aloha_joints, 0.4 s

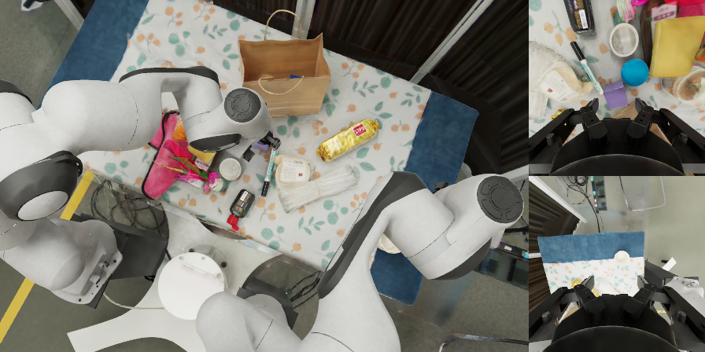R joints -11 -24 -19 -141 -9 118 22, 356 -472 295, 0 0 -100, -100 3 0, 85. L joints -12 16 -22 -135 21 156 98, 447 -57 90, 13 -3 -99, 24 97 0, 72. Camera 149 -208 1248, 17 8 -98, 40 -92 -1
[-0.203, 0.282, -0.384, -2.351, 0.362, 2.716, 1.716, 0.84, -0.187, -0.419, -0.340, -2.459, -0.153, 2.054, 0.383, 1.00]

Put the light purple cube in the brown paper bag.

[-0.245, 0.390, -0.322, -2.311, 0.444, 2.775, 1.633, 0.84, -0.187, -0.419, -0.340, -2.459, -0.153, 2.054, 0.383, 1.00]
